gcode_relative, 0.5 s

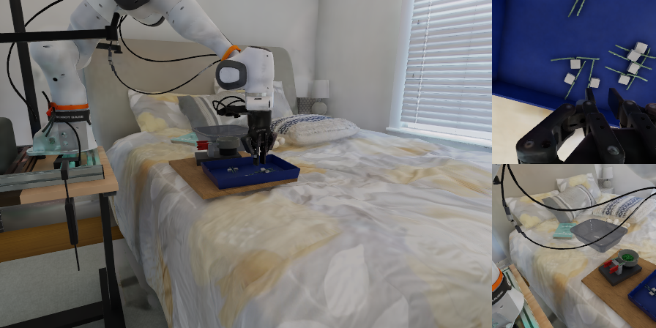R 569 -386 90, 2 2 -100, 96 29 3, 25. Camera 164 -1309 344, 35 90 -25, 93 -36 0

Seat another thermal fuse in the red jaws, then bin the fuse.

G91 G1 X4.6 Y0.3 Z-5.1 A0.3 B0.2 C-6.2 S24.5
